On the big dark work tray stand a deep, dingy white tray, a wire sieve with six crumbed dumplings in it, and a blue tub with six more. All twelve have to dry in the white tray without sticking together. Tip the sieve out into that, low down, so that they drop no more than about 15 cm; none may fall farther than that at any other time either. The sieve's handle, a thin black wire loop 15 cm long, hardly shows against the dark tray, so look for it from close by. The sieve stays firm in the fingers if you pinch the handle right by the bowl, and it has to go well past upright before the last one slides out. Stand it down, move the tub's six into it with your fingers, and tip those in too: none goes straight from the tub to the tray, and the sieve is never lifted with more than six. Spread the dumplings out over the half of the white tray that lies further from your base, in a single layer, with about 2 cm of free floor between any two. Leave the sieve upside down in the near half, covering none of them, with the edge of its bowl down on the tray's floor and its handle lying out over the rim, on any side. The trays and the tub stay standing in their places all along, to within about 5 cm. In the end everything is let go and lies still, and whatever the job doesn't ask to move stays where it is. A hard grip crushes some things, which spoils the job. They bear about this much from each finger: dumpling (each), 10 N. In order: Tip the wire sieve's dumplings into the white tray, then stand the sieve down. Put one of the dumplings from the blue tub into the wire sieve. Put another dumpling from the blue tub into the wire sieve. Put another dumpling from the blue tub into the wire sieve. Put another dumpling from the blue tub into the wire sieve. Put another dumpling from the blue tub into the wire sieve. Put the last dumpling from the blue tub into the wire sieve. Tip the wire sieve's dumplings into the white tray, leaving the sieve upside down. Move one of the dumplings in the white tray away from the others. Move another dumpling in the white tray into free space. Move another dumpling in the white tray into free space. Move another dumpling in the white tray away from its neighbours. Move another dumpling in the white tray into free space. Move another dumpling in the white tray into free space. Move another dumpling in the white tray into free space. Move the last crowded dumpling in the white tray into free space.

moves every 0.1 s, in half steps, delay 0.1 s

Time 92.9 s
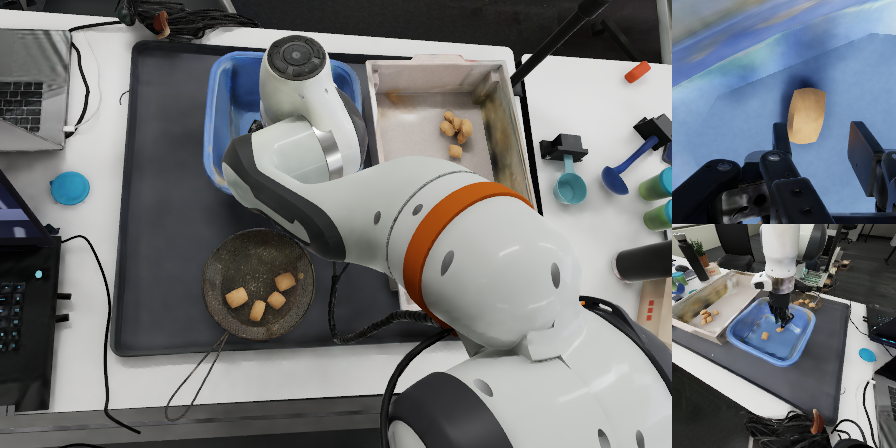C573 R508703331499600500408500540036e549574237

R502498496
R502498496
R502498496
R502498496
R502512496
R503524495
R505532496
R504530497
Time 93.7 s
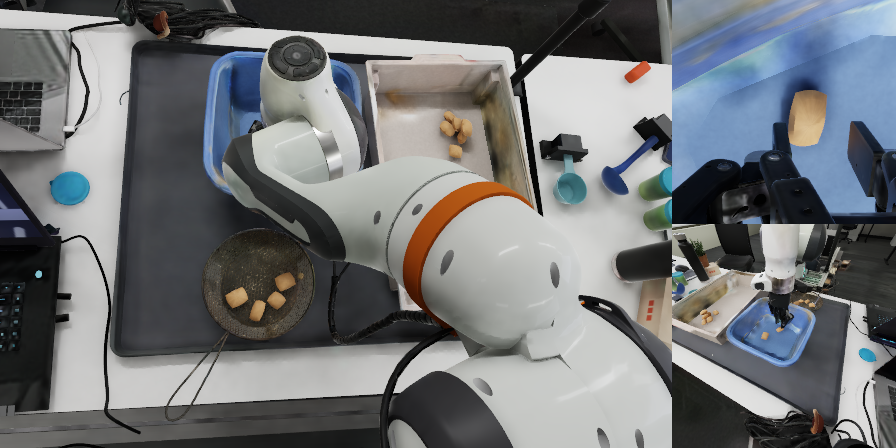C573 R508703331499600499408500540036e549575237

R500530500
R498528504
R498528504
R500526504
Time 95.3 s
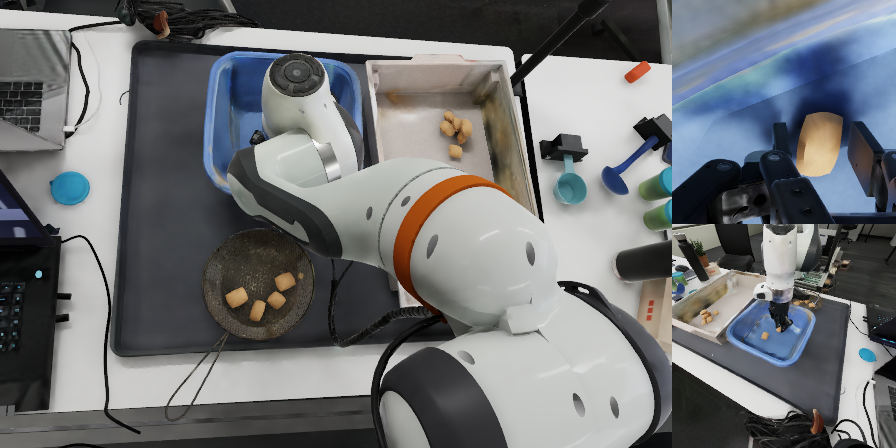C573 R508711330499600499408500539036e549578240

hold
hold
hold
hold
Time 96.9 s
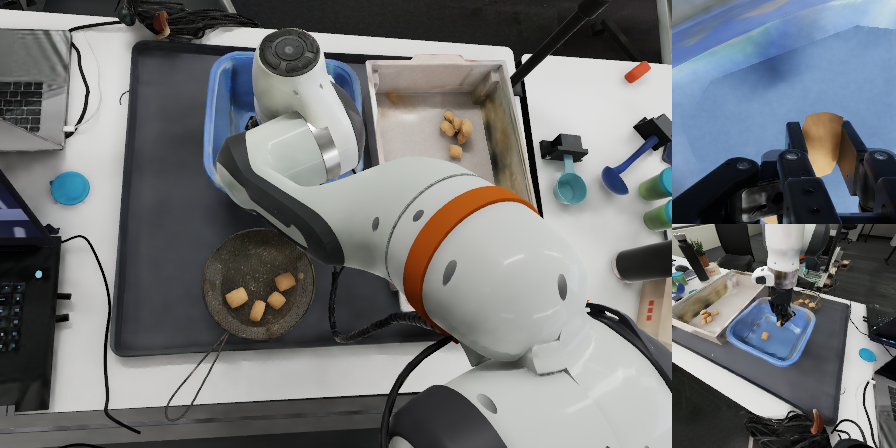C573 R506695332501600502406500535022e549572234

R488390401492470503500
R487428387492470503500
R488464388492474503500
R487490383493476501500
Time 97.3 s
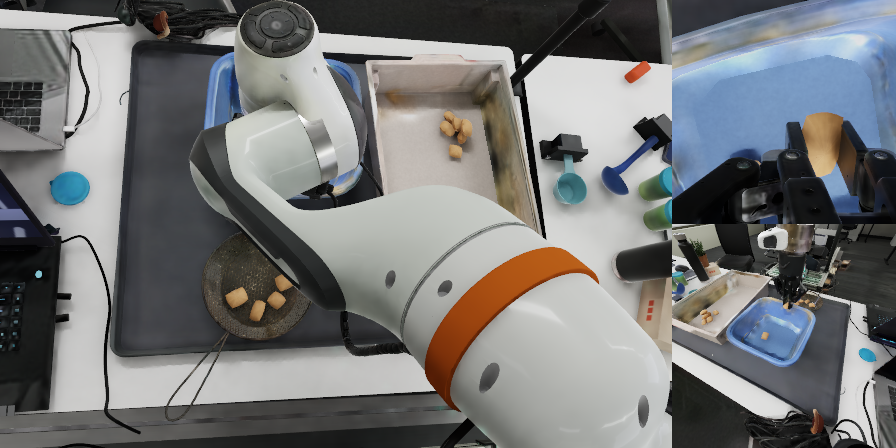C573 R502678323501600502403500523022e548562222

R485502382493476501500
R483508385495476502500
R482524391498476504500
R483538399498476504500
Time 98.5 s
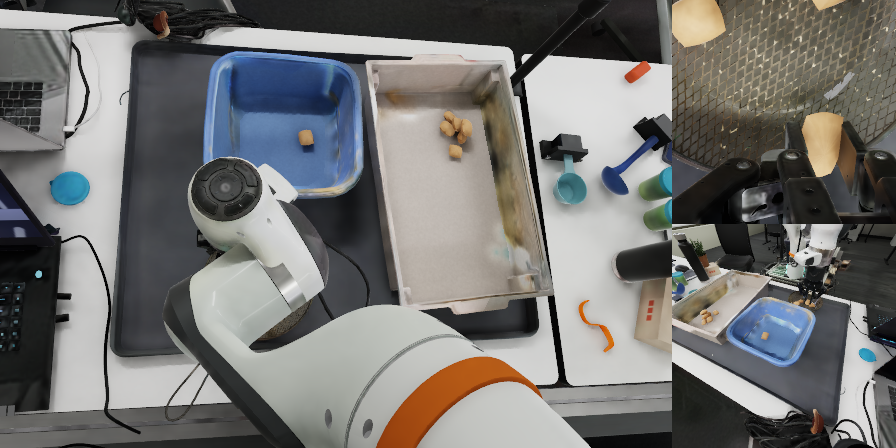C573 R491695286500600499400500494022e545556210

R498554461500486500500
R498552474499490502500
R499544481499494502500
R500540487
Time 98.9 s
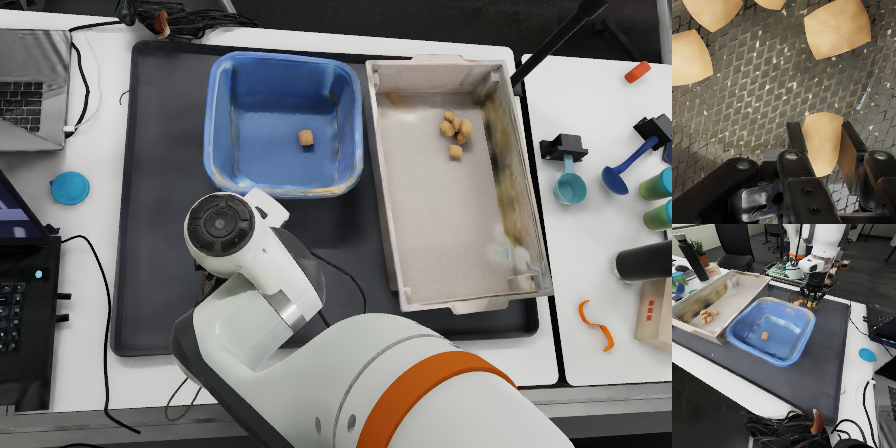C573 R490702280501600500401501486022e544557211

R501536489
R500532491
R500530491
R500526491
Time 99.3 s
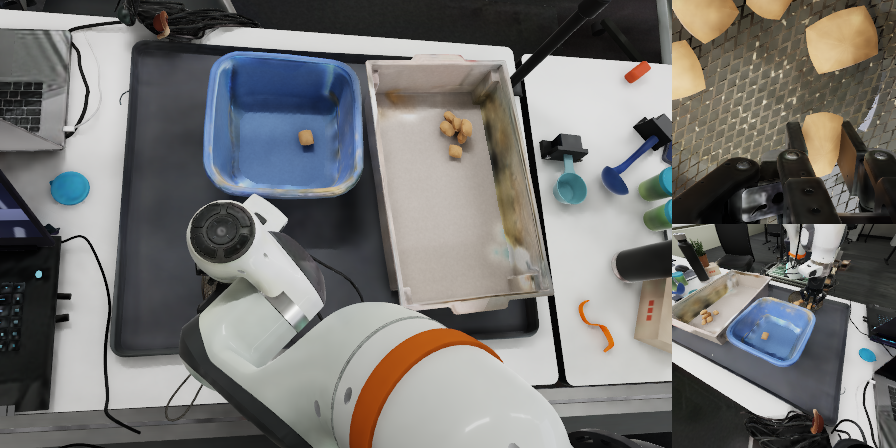C573 R490706279501600500401501485022e544559215

R502524492
R502524492
R501520494
R501516494
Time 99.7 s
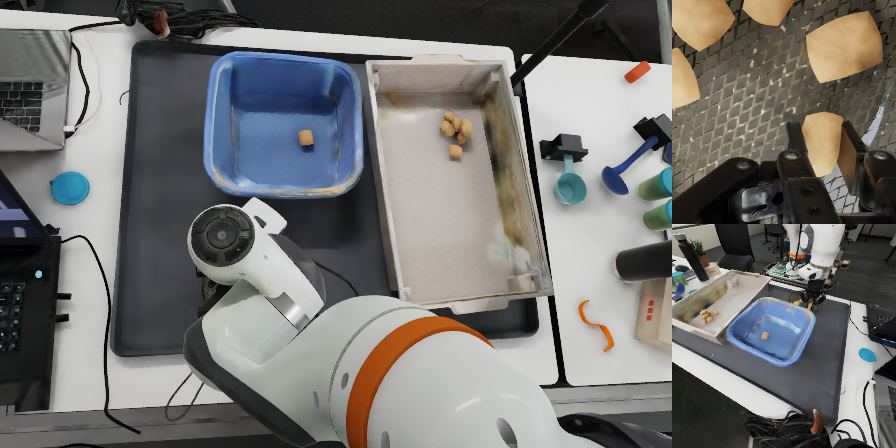C573 R490709279501600500401501485022e544560217

R501512494
R502508496
R502508496
R502506496
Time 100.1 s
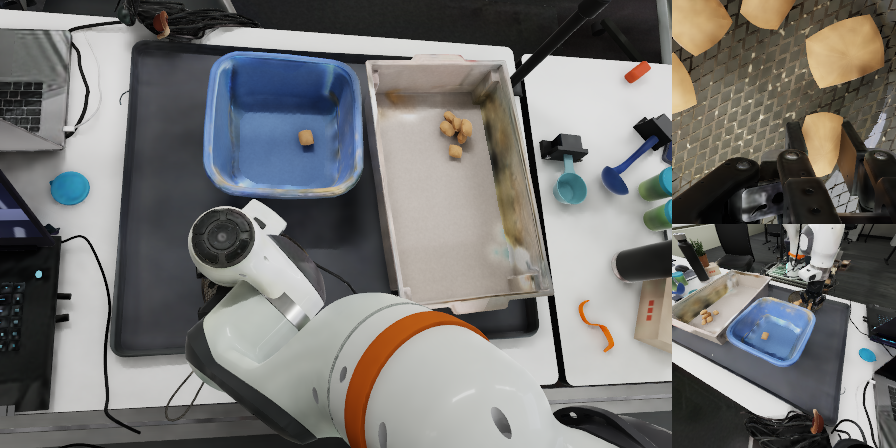C573 R489710279500600500401500485022e544560218

R502504496
R502502496
hold
hold
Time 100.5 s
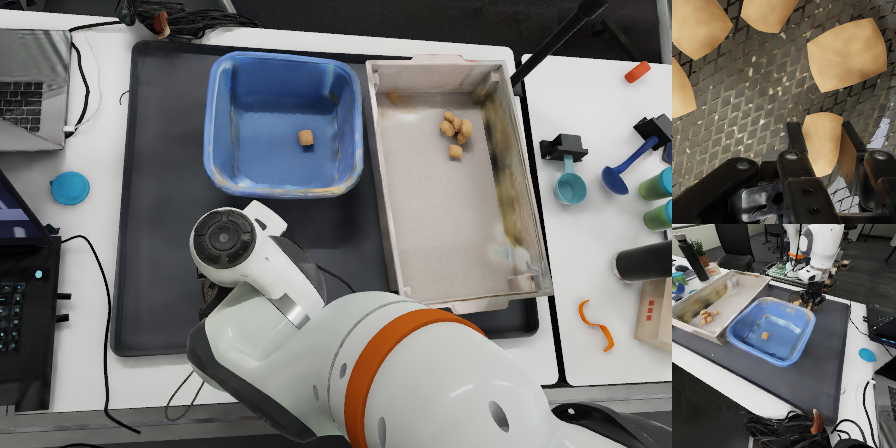C573 R490711278500600499401500485022e544561218

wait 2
R502498501500498500514
R502498501500498500514
R503452506500498500510
R505406512
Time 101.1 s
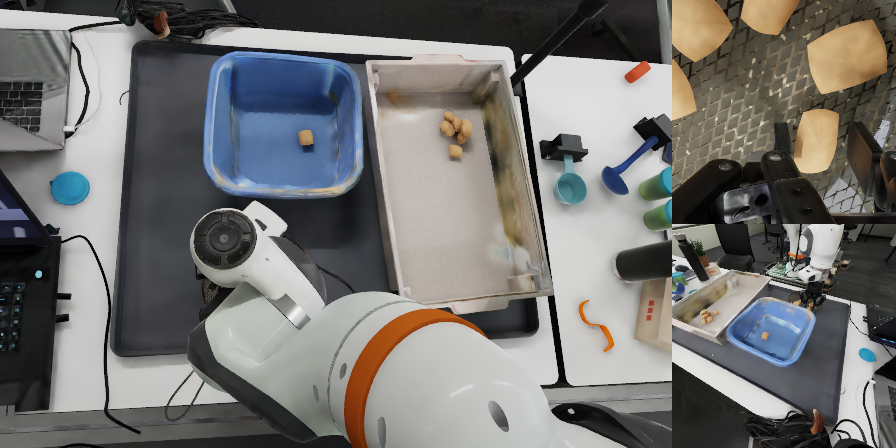C573 R490711278500600500401500485036e544560217

R516366531
R528342546
R540352570497494496500
R548372586496492498500
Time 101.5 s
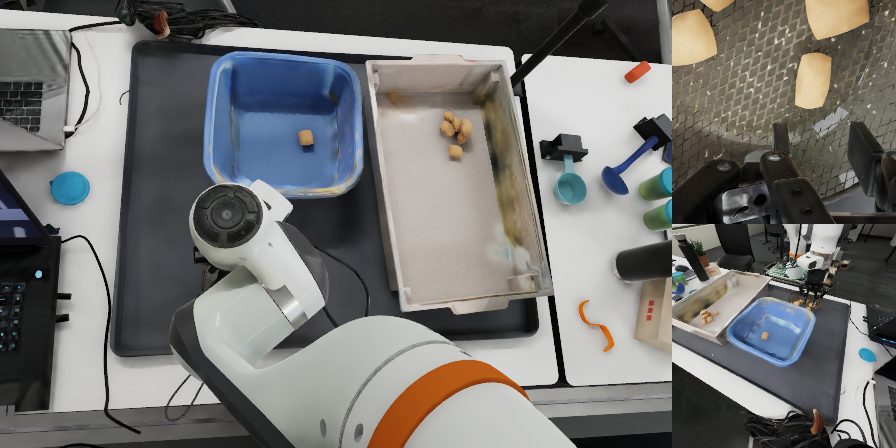C573 R491695285499600501401500486036e545556209

R546414589494494499500
R540448588493494501500
R530474572490494502500
R525492574489494503500
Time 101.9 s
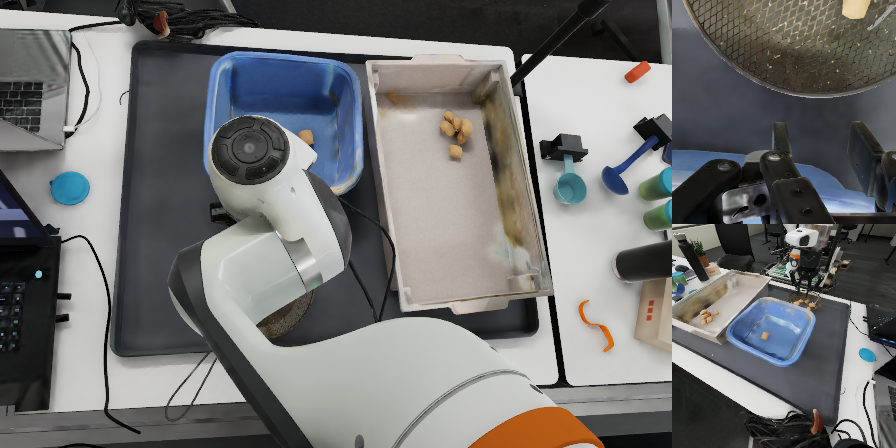C573 R499681298501600504401502486036e546554204

R526502581490494502500
R530504590490492502500
R522506570490492502500
R521510572490492502500
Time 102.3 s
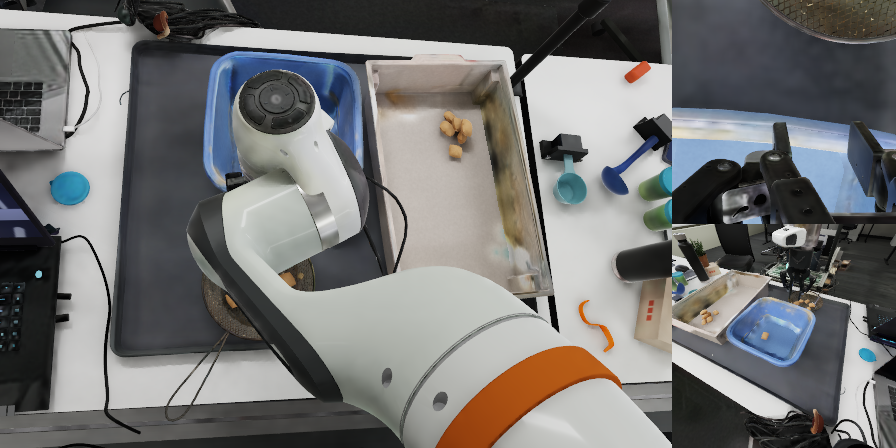C573 R503680309501600503401501485036e548557211

R523512577493492501500
R525512583493492501500
R528518589493494501500
R531526593493494501500
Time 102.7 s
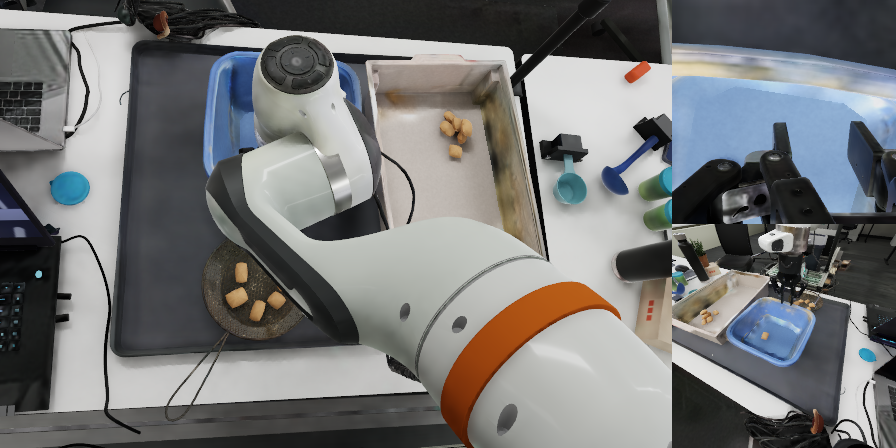C573 R507681319501600503401501485036e550560219

R532532595493494501500
R524530576490492502500
R521538572490492502500
R520544574493492501500
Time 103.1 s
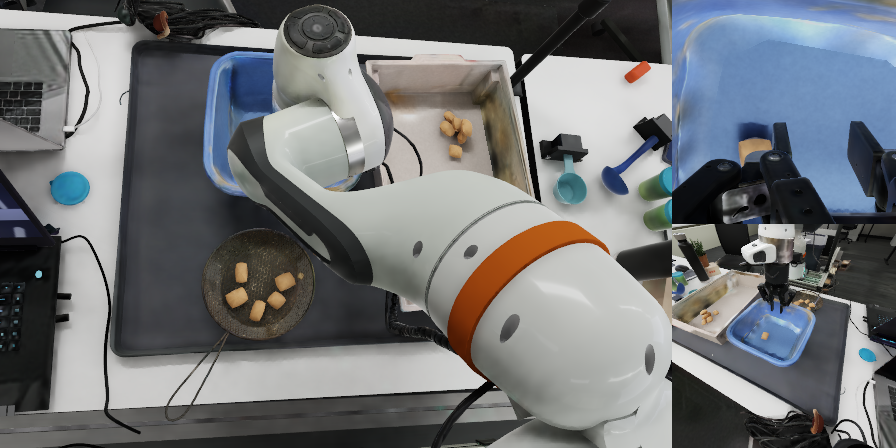C573 R512685331501600503401501484036e552566228

R520546574493494501500
R518550566493494501500
R514550555493494501500
R508544545493492501500
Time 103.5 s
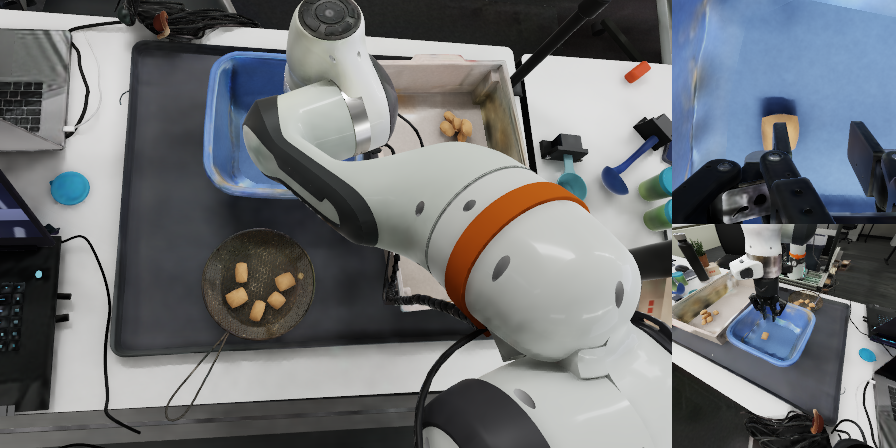C573 R516692340501600502401501484036e553573236

R503534533495492502500
R501526528495494502500
R501520523496494500500
R501518521496494500500
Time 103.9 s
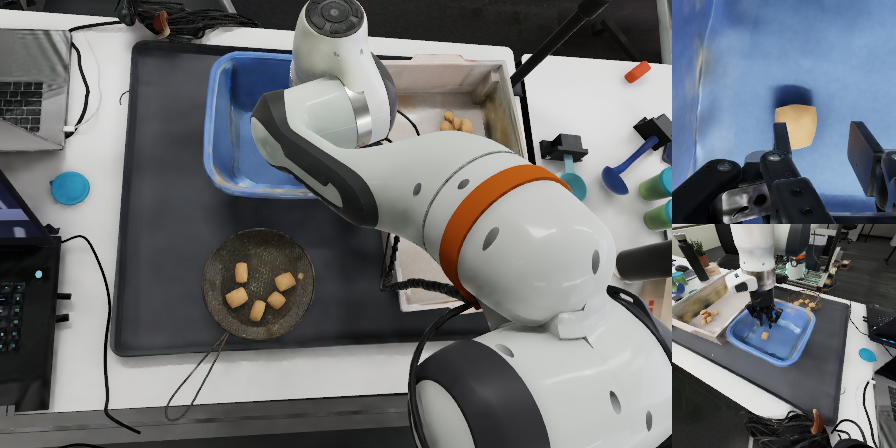C573 R518698344500600501401500483036e554578241

R501516519496494500500
R501516516496494500500
R501516516496494500500
R501516516496494500500
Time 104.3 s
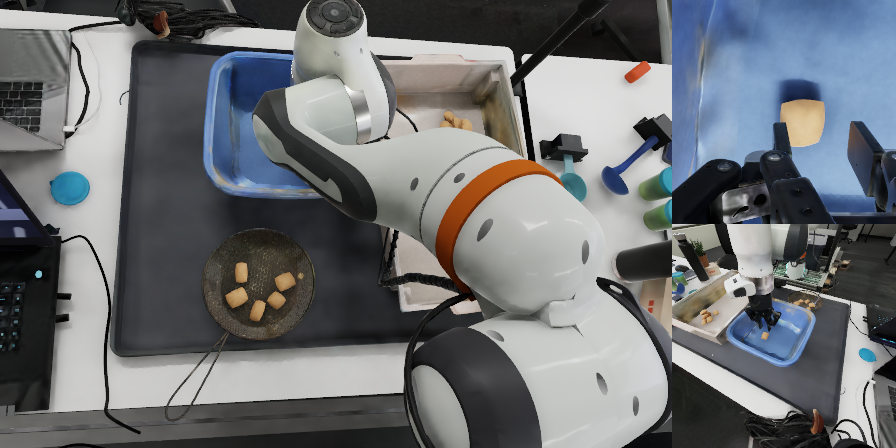C573 R518700346500600501401500484036e554581243

R500512513496494500500
R501508512496494500500
R500504509496494500500
R499500506496494500500
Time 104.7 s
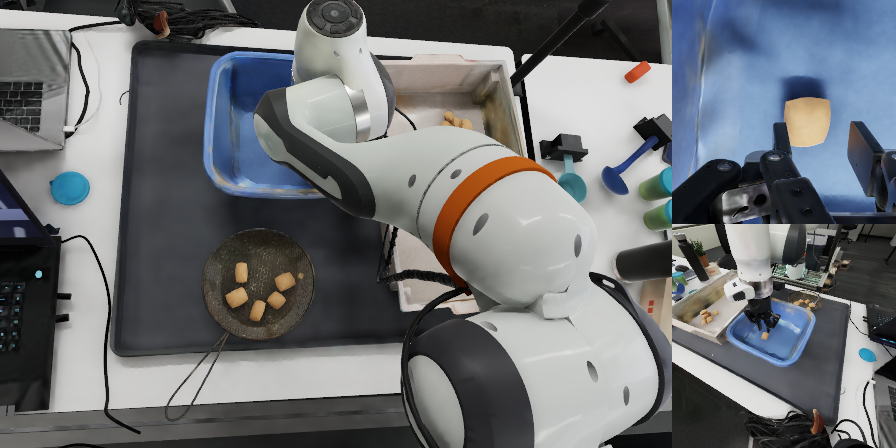C573 R518702347500600501401500484036e554582244

R499500506496494500500
R500500504496494500500
R500500504496494500500
hold
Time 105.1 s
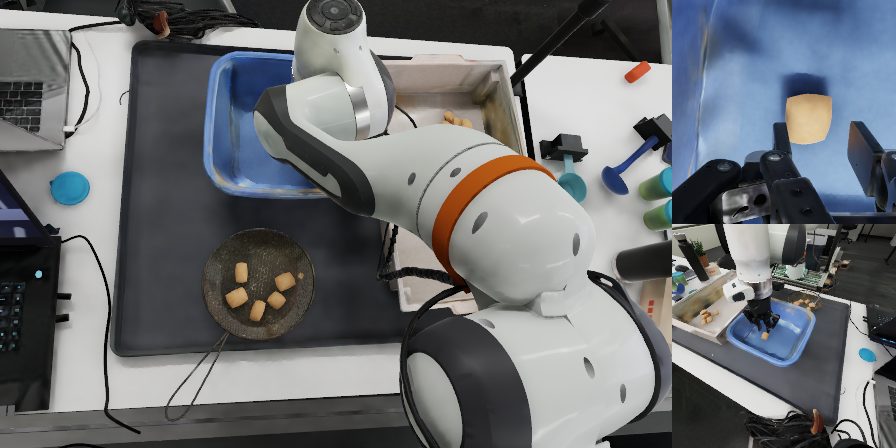C573 R518702348500600500402500482036e554583244

hold
hold
hold
R497498496
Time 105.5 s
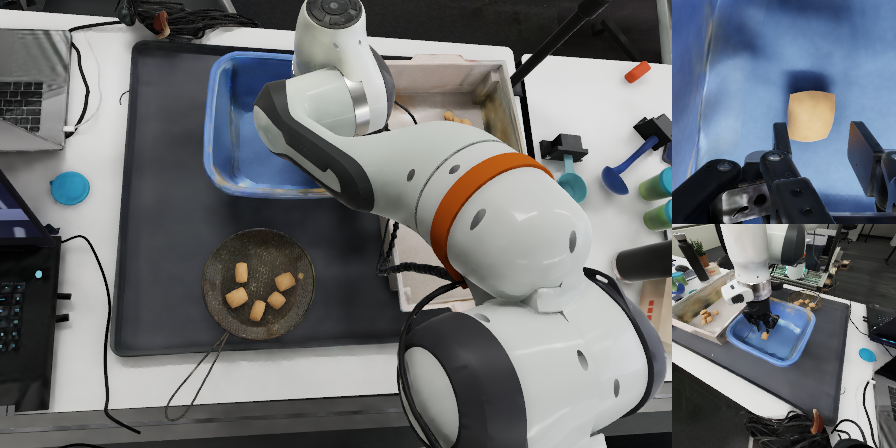C573 R518702348501600499402500480036e554584245

R497498496
R497498496
R499512497502502501506
R499524497502502501506
R499532497
R498530499
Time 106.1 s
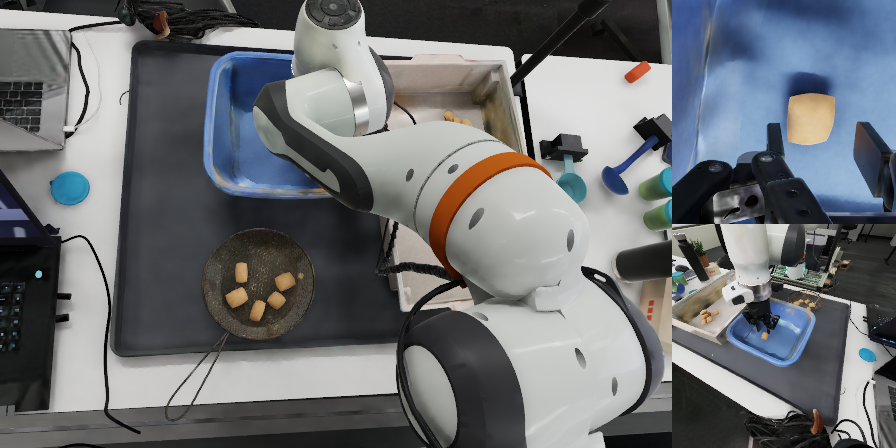C573 R518703348501600498402500480042e554584245

R499528502
R497524505
R499524506
R498522508
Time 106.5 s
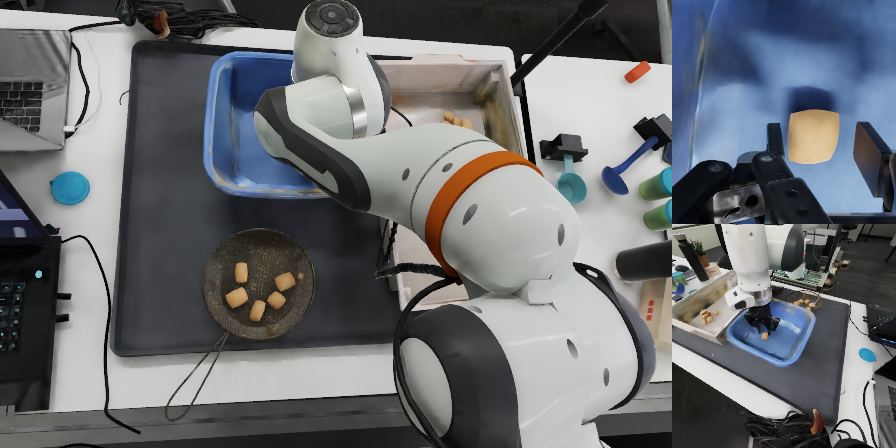C573 R519707347501600497402500480042e554586247

R498522508
R498520508
R498516508
R500514509
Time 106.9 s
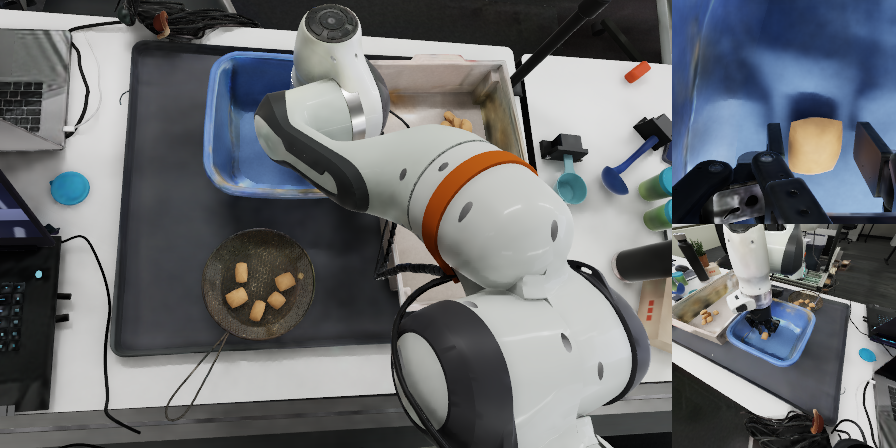C573 R518709347500600497402500480042e554587247

R500510509
R500506509
R500504509
R500504509
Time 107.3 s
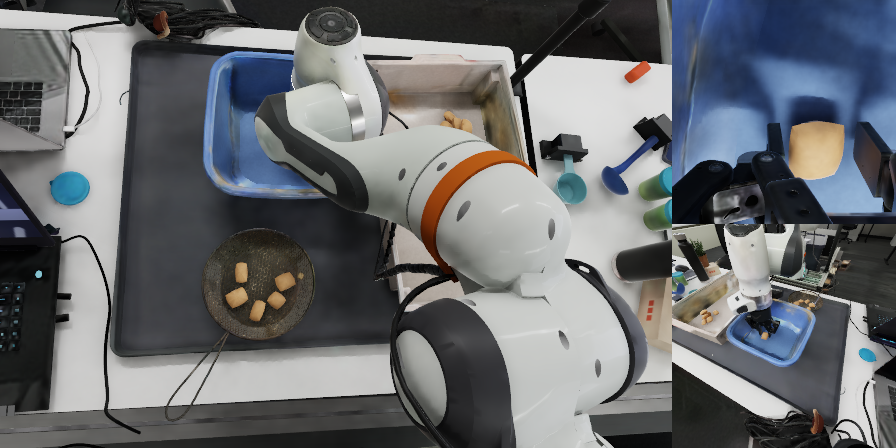C573 R518710347500600497402499480042e554588248

R501504507
R501504503
hold
hold
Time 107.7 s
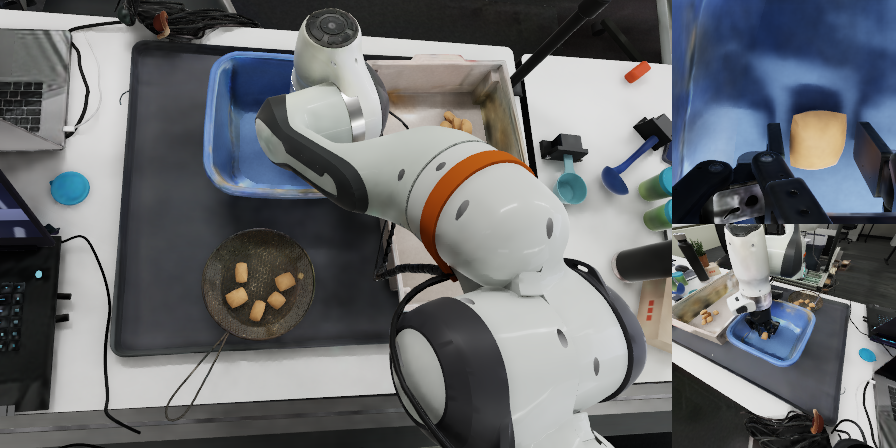C573 R518711348500600500402500480042e554588248

hold
hold
hold
R501498498
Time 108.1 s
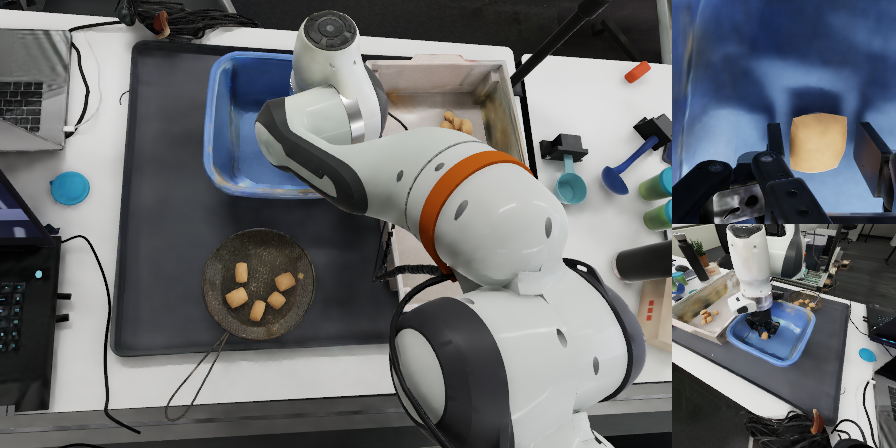C573 R518711348500600500402500481042e554588248

R501496498
R501496498
R501496498
R501496498498500499487
R501496498498500499487
R501496498498500499490
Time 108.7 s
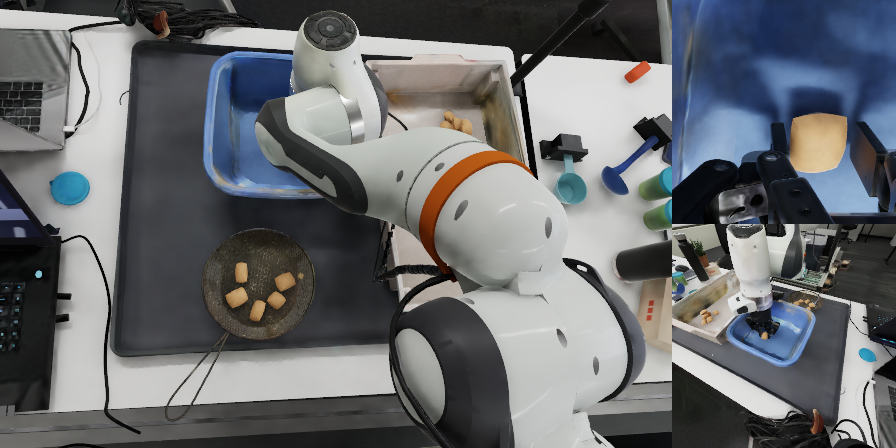C573 R518711348500600500402500481034e554588248

R501496498
R499450488
R497406480498502499500
R489374447497508501500
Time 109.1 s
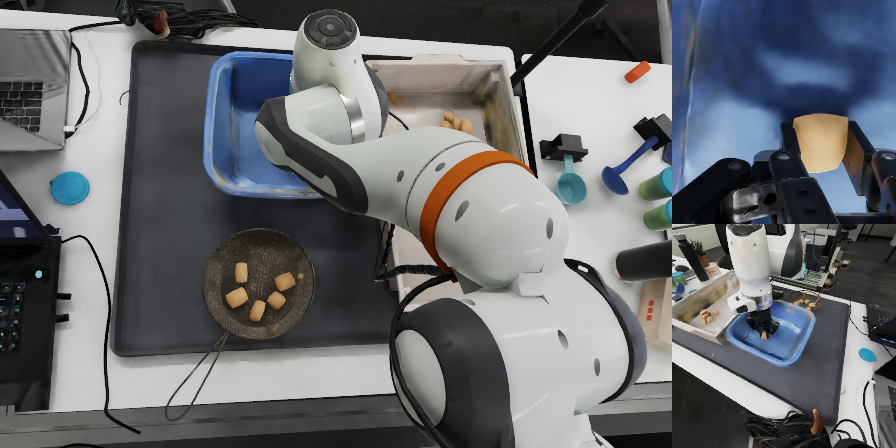C573 R518709349501600500402501481028e553586246

R481360416497514501500
R474370381496518503500
R474384358494520503500
R478416356494518503500
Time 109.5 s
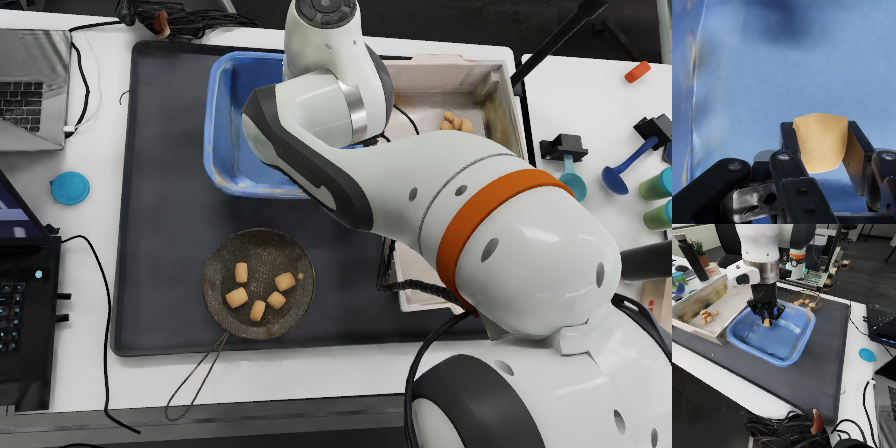C573 R515690342501600502401502487028e553574237

R484442361494518503500
R489462375495516502500
R487478383496514503500
R481486389498514504500
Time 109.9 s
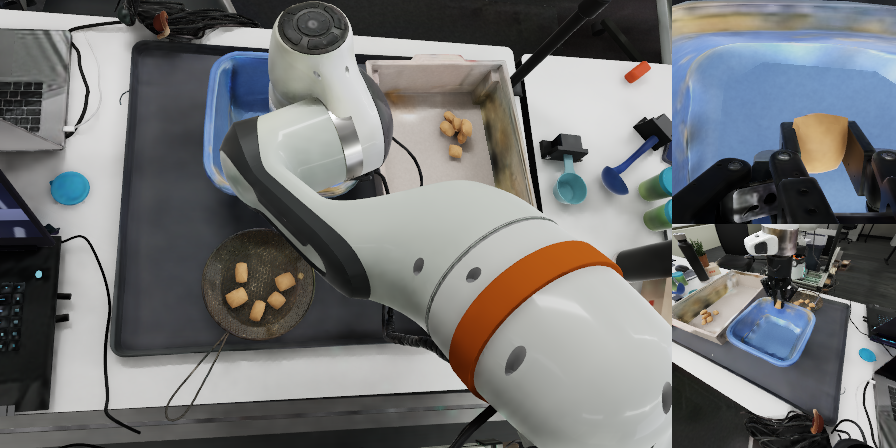C573 R512681324502600500400502494028e551563222

R478490391500514504500
R482494418502512505500
R481500420502512505500
R479508419502512505500
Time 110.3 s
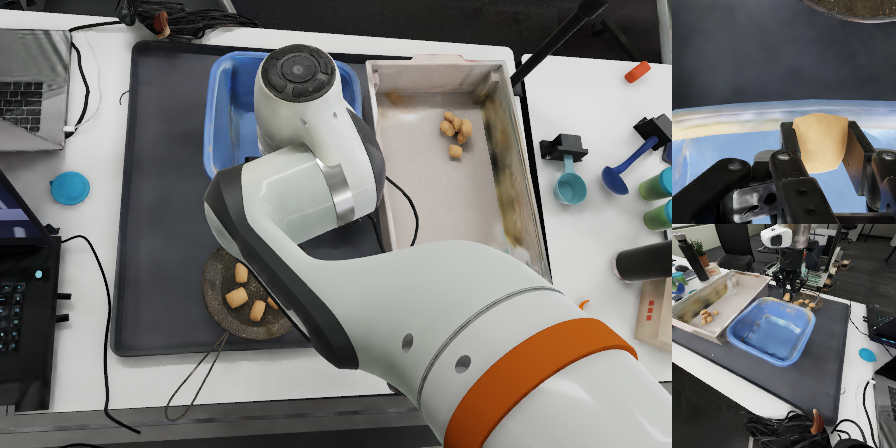C573 R509680310503600499400503500028e549557212

R477512418501512507500
R474526416502512505500
R473538418502514505500
R473548421502514505500
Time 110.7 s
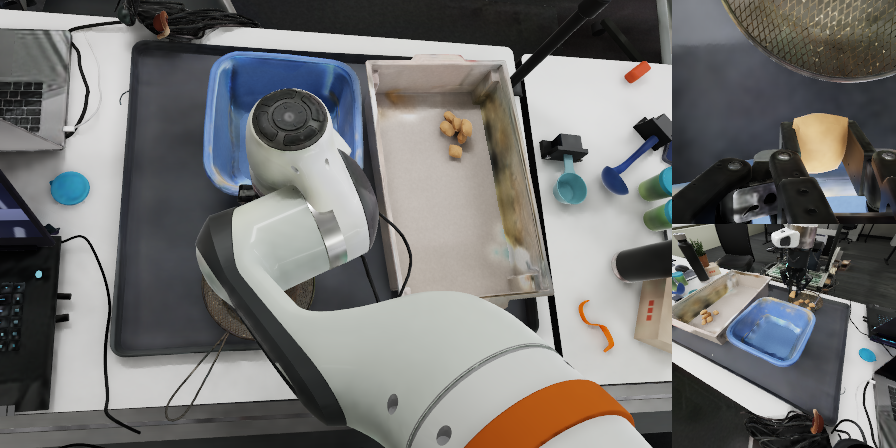C573 R507682299502600499400502505028e548554205

R475562431502514505500
R478574443502514505500
R482574457502514505500
R483576471501510503500
